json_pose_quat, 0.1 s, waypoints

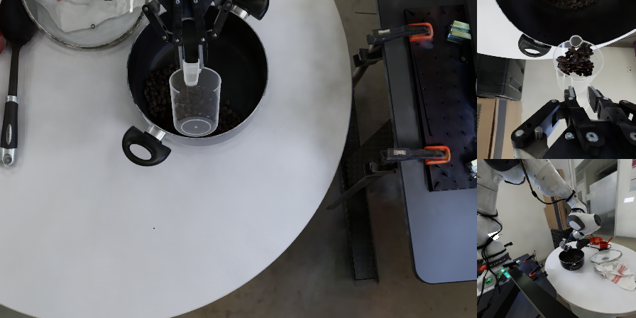R 502 -82 233, 3 83 -55, -100 4 1, 25. Camera 459 232 1080, -2 -18 -98, -100 9 0
{"arm": {"position": [0.502, -0.082, 0.233], "rotation": [0.339, -0.609, 0.636, 0.331], "gripper": 0.025}}

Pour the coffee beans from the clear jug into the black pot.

{"arm": {"position": [0.506, -0.093, 0.223], "rotation": [0.369, -0.596, 0.619, 0.354], "gripper": 0.000}}
